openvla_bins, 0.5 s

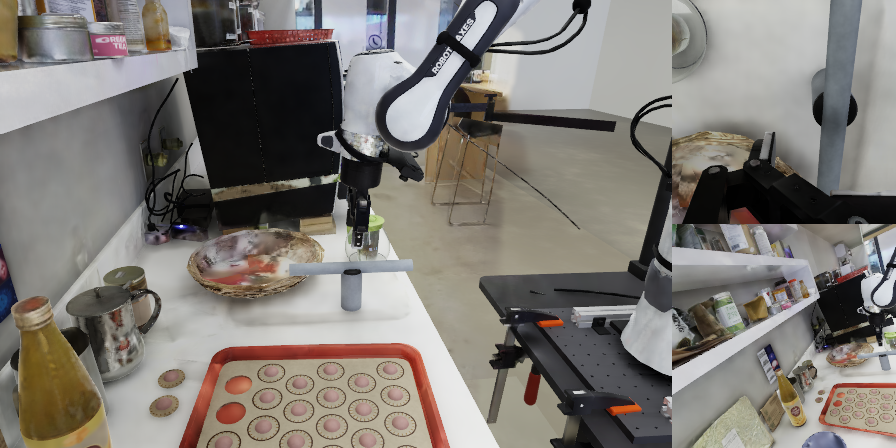R 34 25 889, -9 89 44, 8 45 -89, 88. Camera 514, 0 -93 -38

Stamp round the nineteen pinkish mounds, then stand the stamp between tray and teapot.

done
